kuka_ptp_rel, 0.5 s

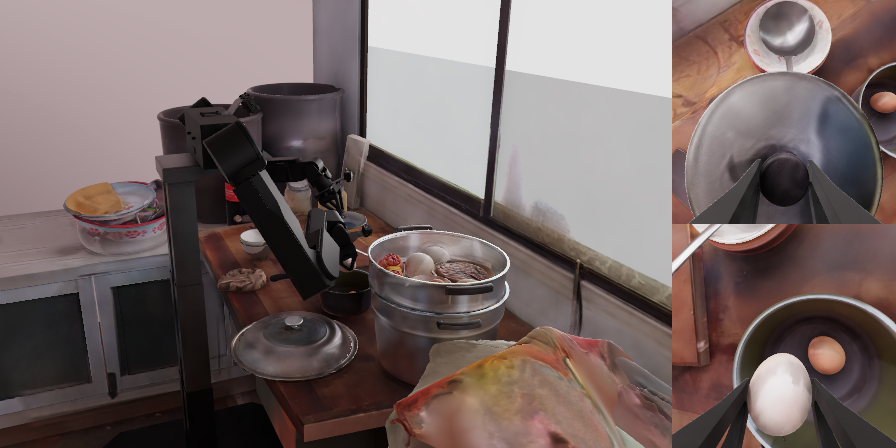R joints -27 21 63 -109 -49 -68 59, 373 -54 139, 37 24 -90, -2 -96 -27, 45. L joints 34 -41 -51 112 49 18 -69, 431 153 238, 44 -30 -85, -57 -82 -1, 34. Camera -326 -1710 923, 35 87 -34, 93 -37 0

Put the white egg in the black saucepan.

R: PTP_REL {A1 -1.98, A2 1.92, A3 3.14, A4 6.75, A5 -2.35, A6 18.14, A7 -0.73}
R: GRIP(40.6)
L: GRIP(29.9)
